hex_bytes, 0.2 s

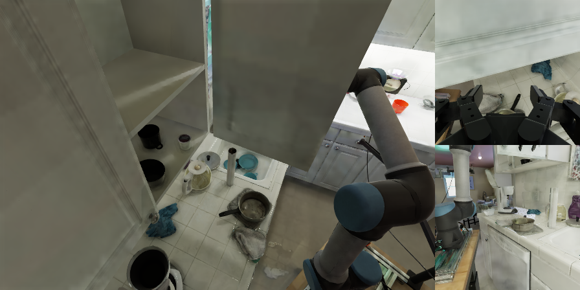R 209 592 601, -56 64 -52, -68 0 74, 66. Camera 1096, 0 72 69, 100 0 0

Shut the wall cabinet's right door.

7FD7FD7FD8008008003A9
